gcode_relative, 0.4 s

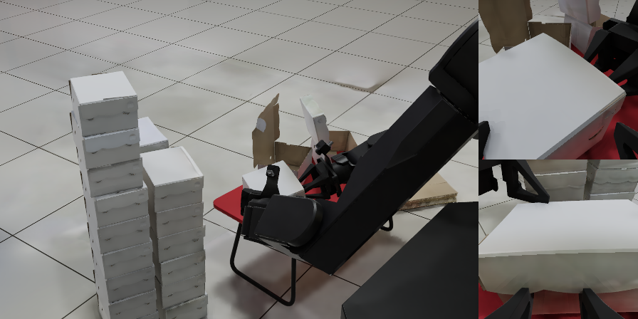R 469 7 61, 51 80 -31, 85 -53 0, 35. L 470 96 80, 43 -86 -27, -90 -44 -2, 98. Camera -272 1057 871, 58 -65 -49, -75 -66 -1

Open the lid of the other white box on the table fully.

T1 G91 G1 X2.7 Y3.4 Z-7.2 A-2.4 B1.7 C-1.4 S42.2
T2 G91 G1 X0.4 Y-0.2 Z0.3 A0.0 B0.0 C0.0 S96.6
